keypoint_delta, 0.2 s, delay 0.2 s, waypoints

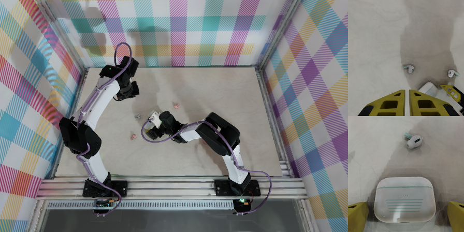R -129 922 472, -70 57 43, 53 1 85, 75. L -222 734 542, -9 93 36, 97 1 23, 3. Camera 942, -1 87 50, 100 1 0

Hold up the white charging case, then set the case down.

R493506502495497497499495505 L500501498495500503504500504
